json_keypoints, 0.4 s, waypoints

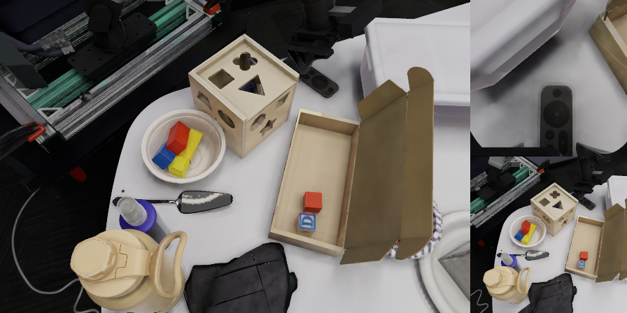R 345 266 39, 44 -1 -90, -4 -100 -1, 65. Camera 563 -229 582, -30 34 -89, 75 67 0
{"arm": {"points": [291.5, 266.4, 146.7, 346.3, 308.3, 39.7, 343.3, 222.9, 38.8]}}

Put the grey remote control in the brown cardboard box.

{"arm": {"points": [295.0, 261.4, 122.8, 349.1, 301.3, 14.7, 345.2, 216.3, 14.9]}}
